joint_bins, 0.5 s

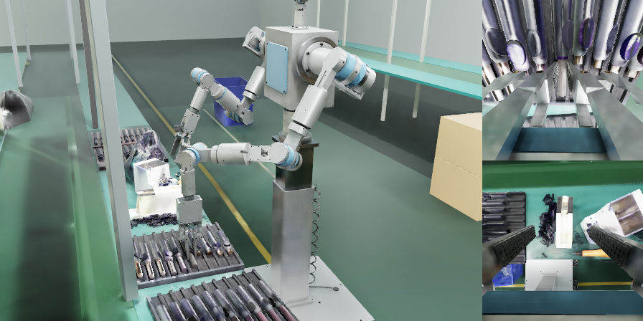R joints 123 -99 -105 -97 -6 107 15, 468 -160 239, 42 1 -91, 0 -100 -1, 93. L joints -121 -84 144 -64 -29 80 46, 495 267 34, 0 0 -100, -100 -2 0, 15. Torso joints 166. Base. Camera 778 1717 920, -29 -89 -34, -95 31 0

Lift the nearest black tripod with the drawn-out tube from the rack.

128 128 128 128 128 128 128 246 128 131 128 119 127 134 127 0 128 128 128 128
